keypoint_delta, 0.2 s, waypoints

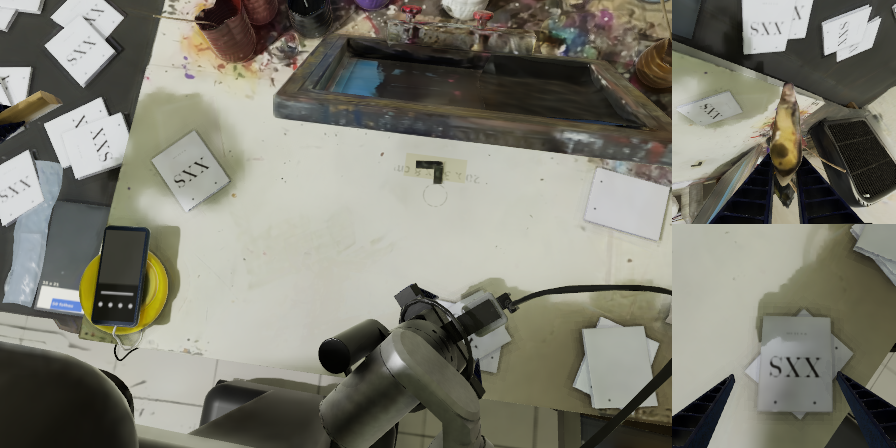R 112 820 10, 43 87 26, 52 0 -86, 103. L -499 681 296, 36 79 51, -50 -30 81, 21. Camera 875, -7 98 20, 100 7 0

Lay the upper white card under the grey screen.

R508498494510501502500499486 L500500500510506483490494517
